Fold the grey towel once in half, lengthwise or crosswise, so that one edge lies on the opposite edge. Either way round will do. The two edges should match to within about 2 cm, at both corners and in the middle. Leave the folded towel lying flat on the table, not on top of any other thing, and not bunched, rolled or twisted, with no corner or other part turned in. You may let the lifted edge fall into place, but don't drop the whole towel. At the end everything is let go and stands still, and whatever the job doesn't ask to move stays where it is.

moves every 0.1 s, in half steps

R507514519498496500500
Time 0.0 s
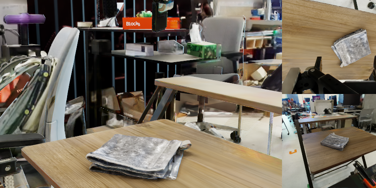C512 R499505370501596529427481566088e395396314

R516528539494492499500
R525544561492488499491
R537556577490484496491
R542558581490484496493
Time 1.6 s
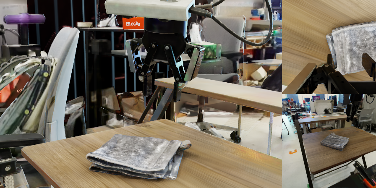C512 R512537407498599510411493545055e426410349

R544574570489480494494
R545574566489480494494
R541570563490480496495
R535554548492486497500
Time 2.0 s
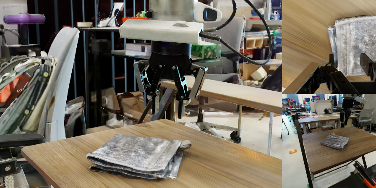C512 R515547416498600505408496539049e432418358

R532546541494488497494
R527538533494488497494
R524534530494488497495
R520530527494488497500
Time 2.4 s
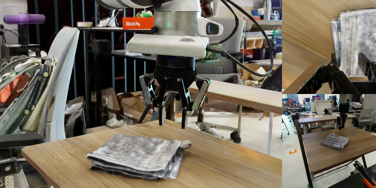C512 R518553420499600503406498535043e435424363

R516526525494490499500
R513522520496492499500
R511518518496492499500
R510516516496492499500
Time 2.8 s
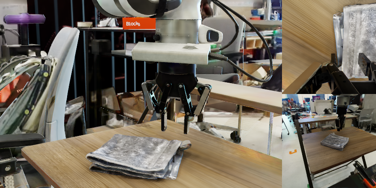C512 R519557422500600502406500533044e436427365

R510516516496492501500
R508514515496492501500
R506510511496494501500
R505506507498494502500
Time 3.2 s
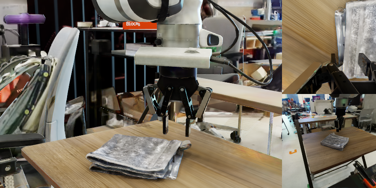C512 R520559424501600501405500531044e437429366

R503502505
hold
hold
hold
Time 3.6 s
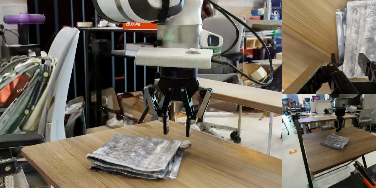C512 R521559424501600501405500531044e438430367

hold
hold
hold
hold
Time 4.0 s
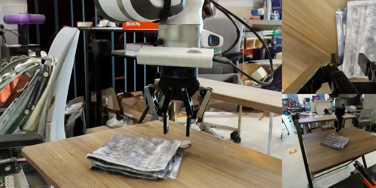C512 R521559425500600500404500529044e438430367

hold
R506508499500496500500
R512518502500492500500
R512530502500488500500
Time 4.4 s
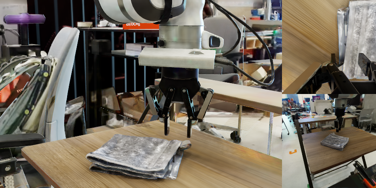C512 R521560425500600500404500527044e438431367

R510536504500488500500
R508536503500488500500
R507532505500490500500
R507522507502492498500
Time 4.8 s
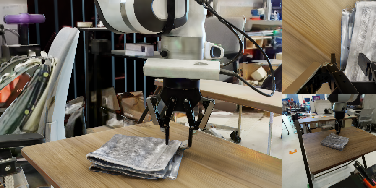C512 R522565424499600498402499521044e440435368

R507518507502494498500
R507518507
R507518505
R507516505
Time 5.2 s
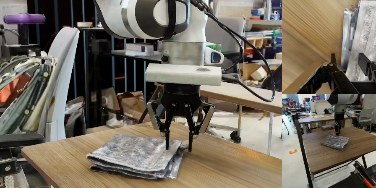C512 R522568424498600498402499519044e441436369

R507512505
R507508505
R507506507505502497460
R507504507505502497460
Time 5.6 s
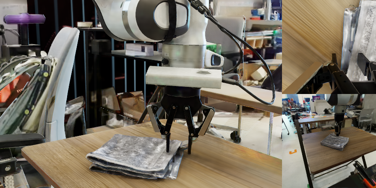C512 R522569425498600498402498519036e442437369

R507504507505502497460
R507504505505502497469
R508504503505502497478
R506504503503502496487
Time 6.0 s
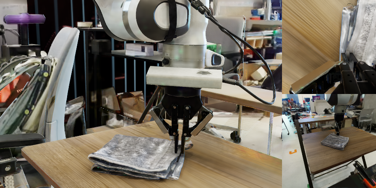C512 R522569425498600499402499519009e442437369

R504504503503502496491
R500502502502500498491
R498502502502500498491
R496502499
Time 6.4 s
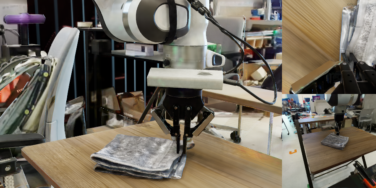C512 R523569425500600500402500519009e442438369

R494502499
R494500499
R494500499
R494500499
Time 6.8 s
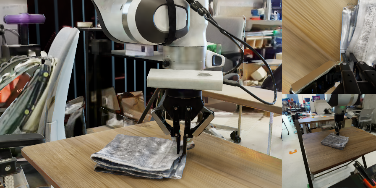C512 R523569425500600500402500519009e442438369

R494498499
R494498499
R494498499
R494498497
R494498497
R494498497
R494498497
R496498497
R496498497
hold
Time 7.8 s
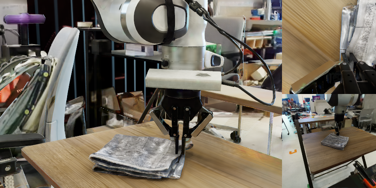C512 R522569425500600500402500519009e442437369

hold
hold
hold
R494482501497496493491
R488464502496494487491
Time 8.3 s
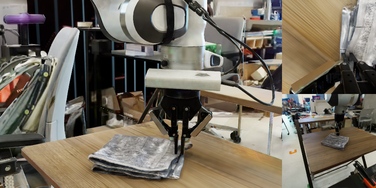C512 R522569425500600500402500519009e441436369

R469438507493494477491
R452414507491496466491
R434396508491500456491
R418386508491502452491
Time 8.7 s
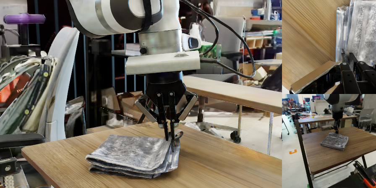C512 R516560427515599497402515514009e431428370

R408400508493504454491
R404418505495504457491
R418438504498504463491
R424464505498504463491
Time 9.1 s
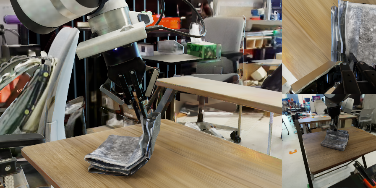C512 R501551429534594493407534512009e413418371

R426482509500504464491
R435492512500504464491
R438510519499504465491
R452522523501504466491
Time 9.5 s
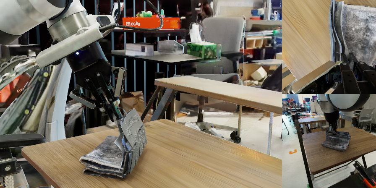C512 R487552428546588490412547512009e398417374

R467528527501502466491
R488522528501502470491
R499518530500500472491
R509512532502500476491
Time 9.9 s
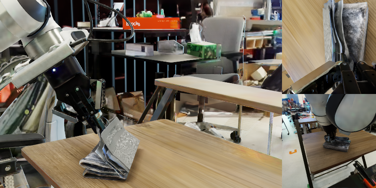C512 R480558428554584488417555512009e388422380

R513506532503500478491
R515504533505500481491
R515500533505498483491
R515498535505498483491
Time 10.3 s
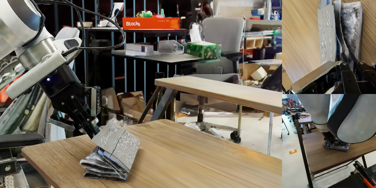C512 R479562428557581488419558512009e384426383

R513496534505498483491
R511498534505498483491
R511496534504498484491
R511494534504498486491
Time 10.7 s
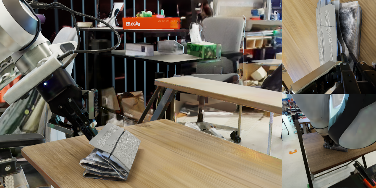C512 R478563428559579487421561512009e380429385

R513492534504498488491
R513492534504498488491
R513490534504498490491
R513490534504498490491
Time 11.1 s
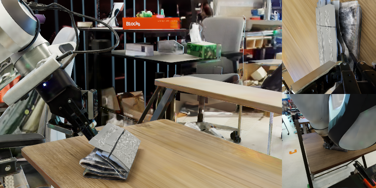C512 R478563428560579487422561512009e379430385

R513490532504498490491
R512492526503498492491
R510492516
R507494507
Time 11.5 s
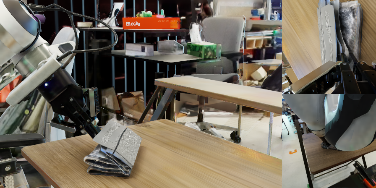C512 R479563433564576489425564512009e378432387

R504496501
R502496498
R499498496
R499498496
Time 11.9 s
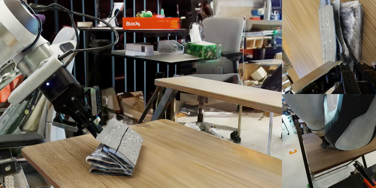C512 R480562433564576489425565512009e378433387

R496500497
R496500497
R496500497
R496500497
R496500497
R496500497
R496500497500500502514
R496500497500500502513
R496500497500500502513
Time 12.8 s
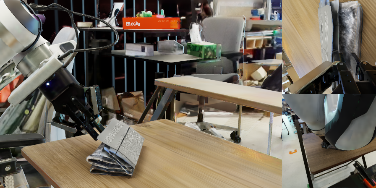C512 R480562433564576489425565512019e378432387

R496500497500500502505
R496500497
hold
hold
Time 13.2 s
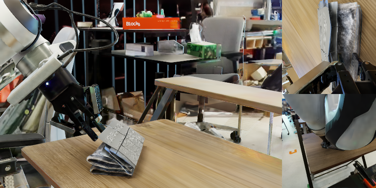C512 R480562432564576489425565513022e378432387

hold
hold
hold
hold
R488490502500500502515
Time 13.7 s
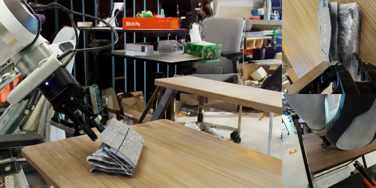C512 R479562432564576489425564512023e378431386

R477476505501500504515
R467444505502500516529
R461416504504500527520
R464386498504502541535
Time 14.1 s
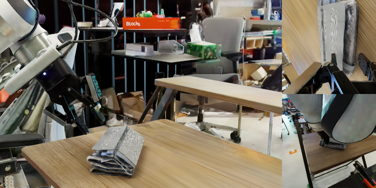C512 R476556435559580492421560512047e381425381

R469366491506502552529
R478370486508504556536
R482380485508502554527
R480422485504502539519
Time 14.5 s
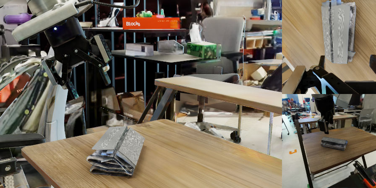C512 R476537435539592495409540515082e395408363

R478462488500500524510
R475498492496502512500
R475522494493502507500
R479528493491504505500
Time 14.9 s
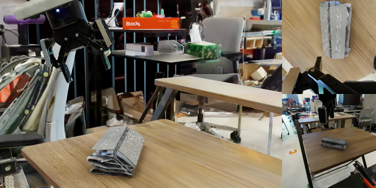C512 R474532434533594498407533515088e399404356

R487524492493504503500
R497518495494504501500
R502512498
R504506501
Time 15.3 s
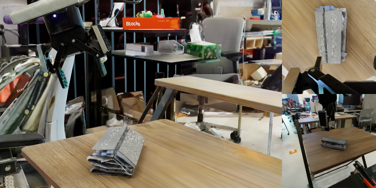C512 R473535433531595495406532516088e398405357

R505500505
R503496507
R503494507
R502496502
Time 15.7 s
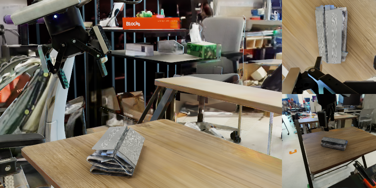C512 R473535434532595494407532515088e398406358

hold
hold
hold
hold
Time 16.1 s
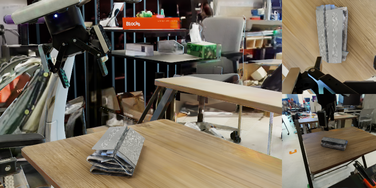C512 R473535434532595494407533516088e398406358

hold
hold
hold
hold
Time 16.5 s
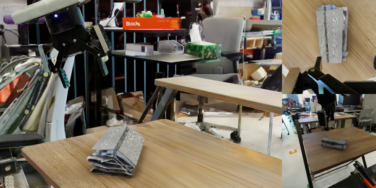C512 R473535434532594494407533515088e398406358

hold
hold
hold
hold
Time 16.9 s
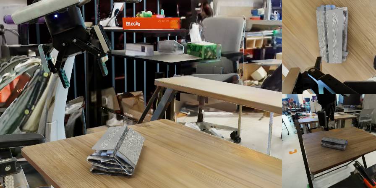C512 R473535434532595494407533515088e398406358

hold
hold
hold
hold
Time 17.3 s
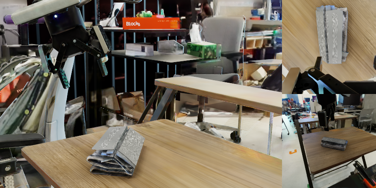C512 R473535433532595494407533515088e398406358

done
